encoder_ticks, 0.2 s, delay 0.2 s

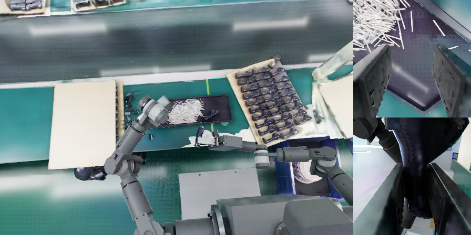R joints 142 -93 -10 74 61 31 -98, 323 182 192, 13 95 27, 4 27 -96, 17. L joints 18 67 -34 -76 -67 101 102, 480 347 75, 11 -13 -98, -56 81 -17, 32. Camera 168 293 1139, 27 -2 -96, -8 -100 0
3665,986,1938,2894,2746,2404,938,17,2248,2805,1655,1182,1281,3199,3206,32

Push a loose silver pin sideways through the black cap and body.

3665,986,1938,2894,2746,2404,938,0,2372,2811,1467,1194,1389,3253,3007,32
